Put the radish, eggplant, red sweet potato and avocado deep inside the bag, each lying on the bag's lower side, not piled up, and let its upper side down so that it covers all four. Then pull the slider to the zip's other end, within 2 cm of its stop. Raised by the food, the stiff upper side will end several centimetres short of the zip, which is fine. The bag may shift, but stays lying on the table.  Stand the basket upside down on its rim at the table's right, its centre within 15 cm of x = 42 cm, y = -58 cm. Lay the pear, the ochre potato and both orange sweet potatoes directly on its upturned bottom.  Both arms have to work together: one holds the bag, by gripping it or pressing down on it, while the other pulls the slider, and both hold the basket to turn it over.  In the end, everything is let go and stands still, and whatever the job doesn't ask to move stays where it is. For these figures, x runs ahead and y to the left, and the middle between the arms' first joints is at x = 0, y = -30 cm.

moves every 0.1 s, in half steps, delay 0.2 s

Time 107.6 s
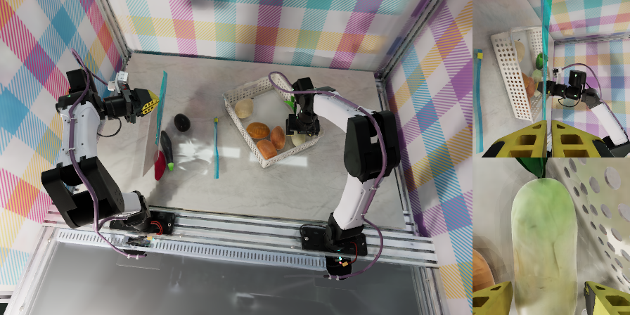C562 R563706386507598518600494494055 L448652378583529547532405503003

R490530501493500507500
R490530501493500507500
R490530501493500507500
R490530501495500507500
R490530501495500507500
R492526501494500505500
R492522501496502504500
R492522501496502504500
R492522501496502504500
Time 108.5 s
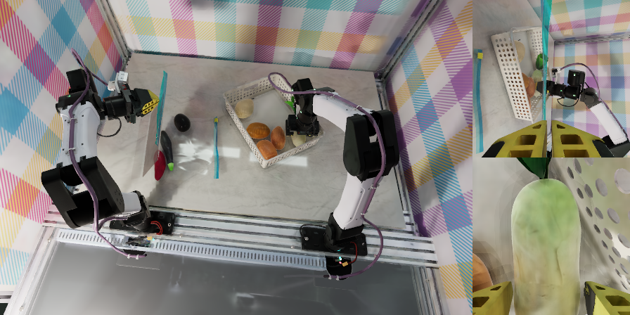C562 R563707386506598517600494495055 L448652378583529547532405503003

R492522501497502506500
R492522501497500506500
R492518499496500504500
R494514499
R494512501
R494512501
R494512501
R494512501
R494512501
R494510501
R494508501
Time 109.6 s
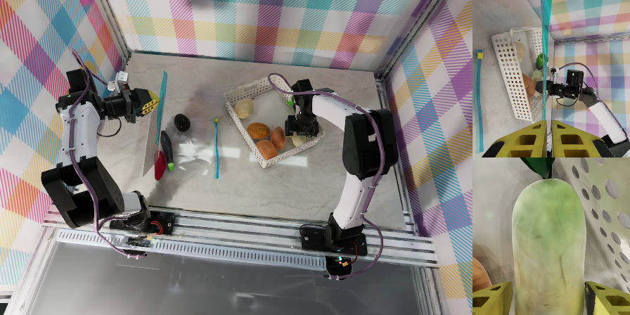C562 R563709386505599516600495495055 L448652378583529547532405503003

R494506501
R496506500
R496506500
R496506500498500502460
R496506500498500502460
R496504500500500502460
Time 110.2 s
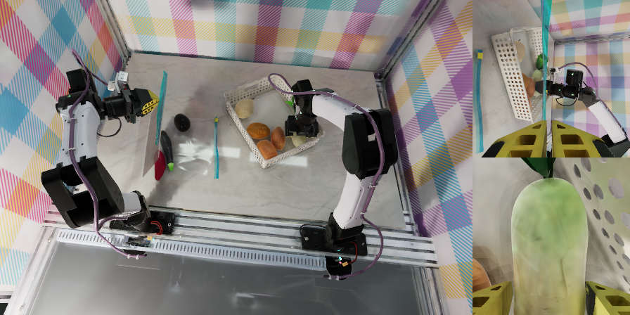C562 R563710386505599515600496495049 L448652378583529547532405503003

R496502500500500502460
R496502500500500502460
R496502500
R496502500
R494484499
R494468497
R493434493
R491400491
R470364485502500504490
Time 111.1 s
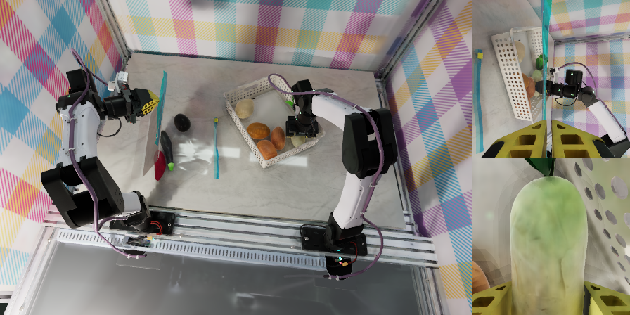C562 R563709385505599514600496495049 L448652378583529547532405503003

R452340479507500507490
R413342468507498513490
R387356459506496518490
R375378450502496520490
R372392446500498522490
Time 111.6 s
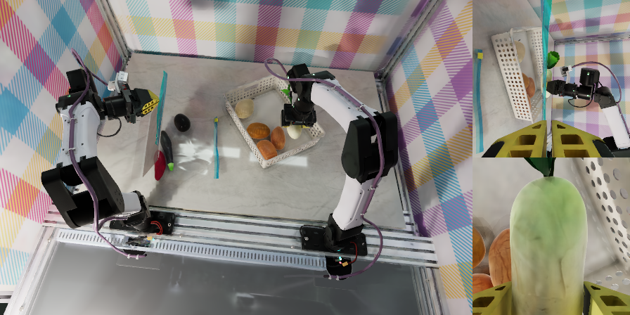C562 R550690385499599516600502498049 L448652378583529547532405503003

R372410446498500524490
R368426448498502524490
R363448451496500524490
R357466454496500524490
R357480456497500526490
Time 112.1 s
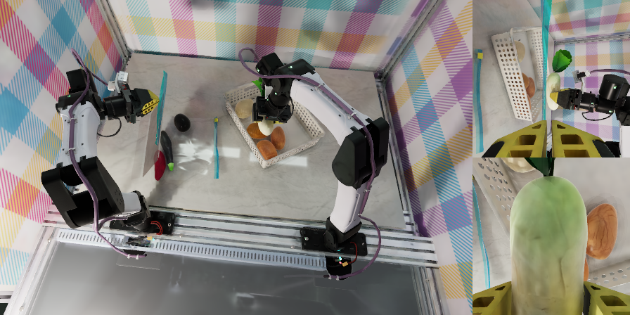C562 R522676377483597517598517504049 L448652378583529547532405503003

R355484458499500526490
R352490466501500530490
R345496475505500534490
R347510479505502534490
R346520483507500535490
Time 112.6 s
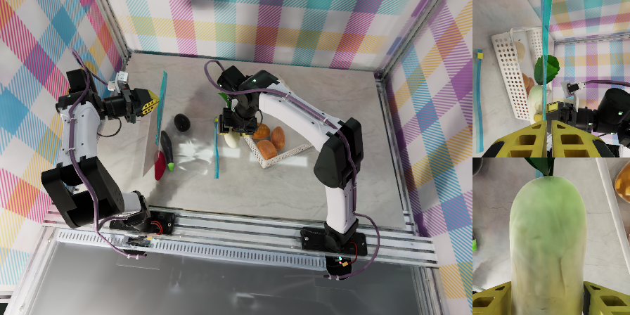C562 R496681366472596509596528507049 L448652378583529547532405503003

R347530481507500535490
R349538478507500535490
R372542484505500530490
R393546490504502526490
R420536504506502520490
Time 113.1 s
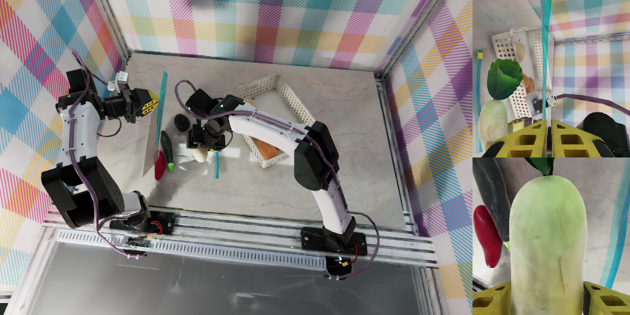C562 R470693359459591507591541510049 L448652378583529547532405503003

R439526512508504517490
R449510511507502513490
R453502509507502511490
R462500504507500511490
R464494505507500511490
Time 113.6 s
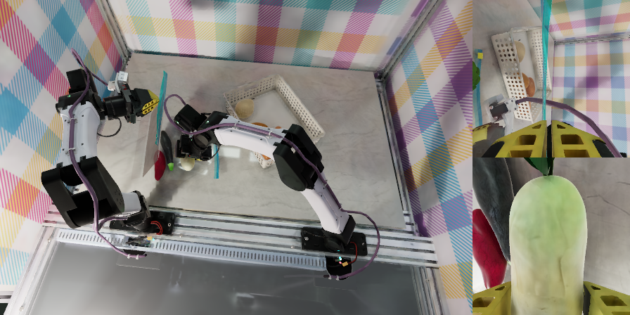C562 R462705359456589507590544508049 L448652378583529547532405503003

R469486507509500513490
R475492506507500511490
R478498502507500509490
R482502500505500508490
R482498500505500506490
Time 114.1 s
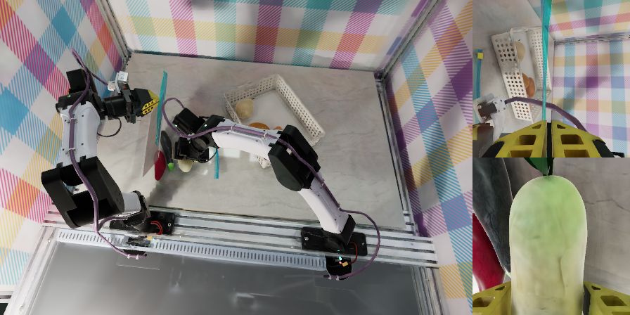C562 R460707359454588508588546509049 L448652378583529547532405503003

R482492500505500506490
R482488500505500508490
R482484500505500508490
R482484500505500508490
R484484500505500506490
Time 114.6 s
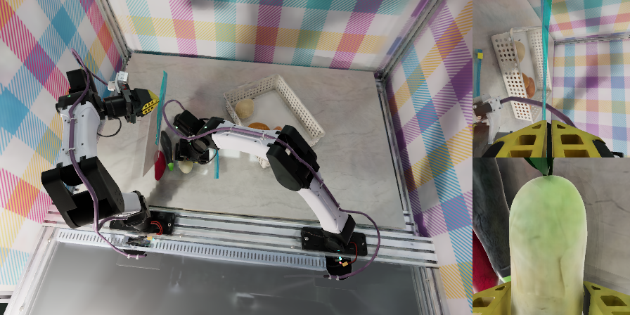C562 R460709359454588508588546509049 L448652378583529547532405503003

R484484500505500506490
R484484500505500506490
R484484500505500506490
R484484500505500506490
R484484500505500506490
R486486501505500506490
R490486505504502504490
R495488507
